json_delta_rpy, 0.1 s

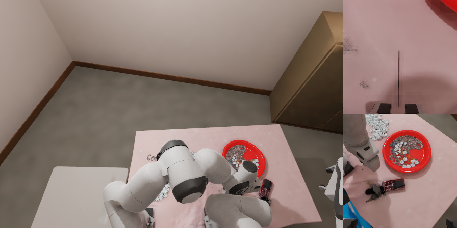R 113 -625 370, 21 24 -95, 74 -67 0, 78. L 118 -345 49, -25 -3 -97, 13 -99 0, 12. Camera -107 20 1199, 57 1 -82, -1 -100 -2

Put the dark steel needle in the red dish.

{"left": {"position": {"x": -0.9, "y": 0.3, "z": -3.9}, "rotation": {"roll": 0.1, "pitch": -0.2, "yaw": -0.3}, "grip": 0.18}}
